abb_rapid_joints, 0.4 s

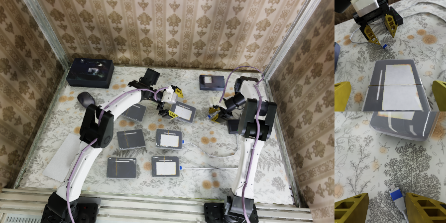R joints -13 145 118 -82 -39 -115, 429 -284 30, -12 67 -74, 99 12 -5, 41. L joints -33 151 130 -33 59 65, 445 -113 93, -17 -89 -43, -93 28 -22, 92. Camera -83 -50 884, 53 -1 -85, 0 -100 1
T_ROB_R: MoveAbsJ [-13.0,145.3,118.5,-81.9,-39.1,-114.6], vmax, fine, tool0;
T_ROB_R: g_MoveTo 41.1;
T_ROB_L: MoveAbsJ [-32.6,150.8,129.7,-33.3,58.6,64.9], vmax, fine, tool0;
T_ROB_L: g_MoveTo 91.6;

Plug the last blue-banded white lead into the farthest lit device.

T_ROB_R: MoveAbsJ [-13.4,145.6,116.1,-76.5,-42.6,-113.6], vmax, fine, tool0;
T_ROB_R: g_MoveTo 39.6;
T_ROB_L: MoveAbsJ [-32.6,154.2,129.7,-32.4,58.4,64.2], vmax, fine, tool0;
T_ROB_L: g_MoveTo 93.0;
